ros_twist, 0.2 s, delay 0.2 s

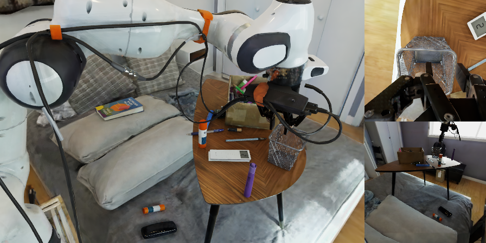R 676 -227 146, 18 -2 -98, -27 96 -7, 33. Camera 131 -523 575, 47 66 -58, 81 -59 -2

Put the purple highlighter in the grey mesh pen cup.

twist: {linear: {x: -0.123, y: -0.049, z: 0.031}, angular: {x: 0.20, y: -0.40, z: 0.01}}
gripper: {position: 0.032}
